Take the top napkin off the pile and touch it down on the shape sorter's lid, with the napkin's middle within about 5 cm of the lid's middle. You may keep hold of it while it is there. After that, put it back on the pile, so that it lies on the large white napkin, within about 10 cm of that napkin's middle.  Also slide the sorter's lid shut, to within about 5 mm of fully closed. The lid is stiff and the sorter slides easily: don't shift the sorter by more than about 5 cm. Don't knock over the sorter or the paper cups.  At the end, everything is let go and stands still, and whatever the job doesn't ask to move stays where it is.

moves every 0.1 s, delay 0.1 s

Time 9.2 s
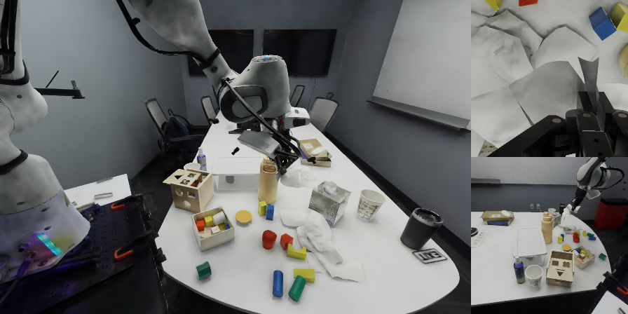C526 R528575380522596515438502578009e423447341

R393482523496483502491
R396485526496483502491
R398486527496483502491
R400488528496483502491
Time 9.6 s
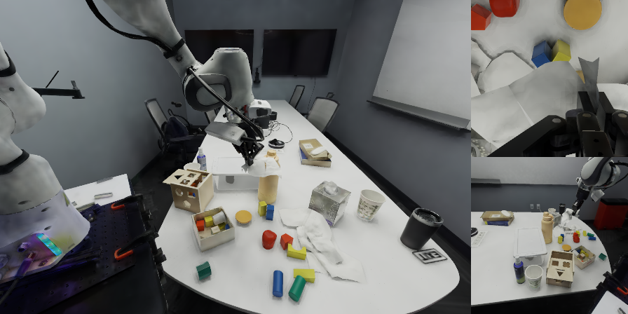C526 R501572390516597515425502567009e408439341

R402489528496484502491
R404491529496484502491
R406492529496485502491
R408492530496486502491
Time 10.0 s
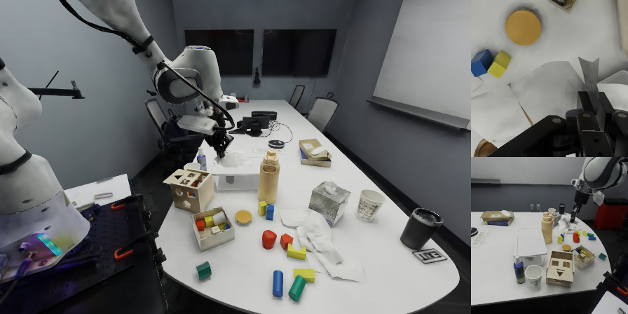C526 R475571402510599514414502552009e395435341

R409493530496486502491
R411493530496487502491
R414494529497488502491
R421496526498492502491
